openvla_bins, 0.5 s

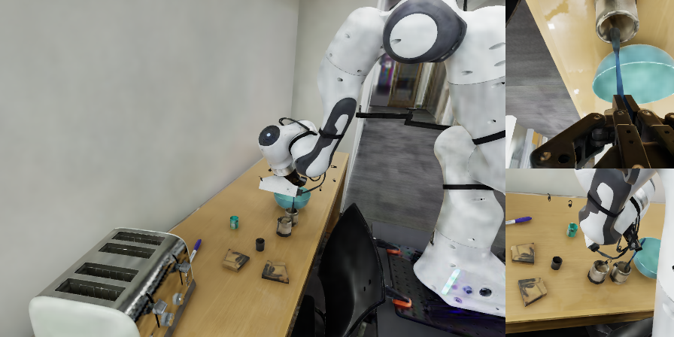R 162 72 1038, 34 49 80, -86 -18 47, 7. Camera 607, 2 -93 -37

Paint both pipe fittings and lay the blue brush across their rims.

129 123 133 130 142 126 1
